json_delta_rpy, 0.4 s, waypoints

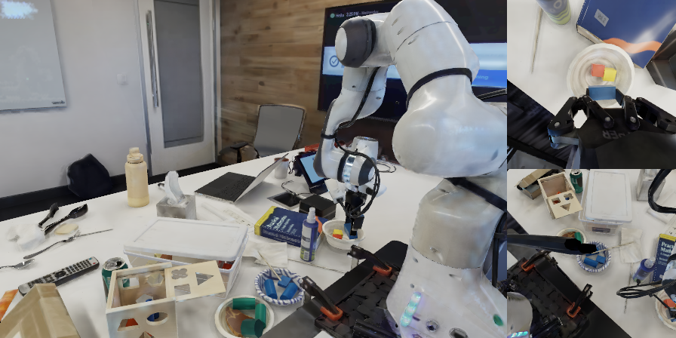R 373 -387 68, 5 -6 -100, 73 -68 8, 61. Camera -105 556 632, 69 -65 -33, -68 -74 3

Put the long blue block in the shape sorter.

{"arm": {"position": {"x": -23.0, "y": 72.9, "z": 72.6}, "rotation": {"roll": 1.9, "pitch": 1.1, "yaw": 6.2}, "grip": 0.24}}
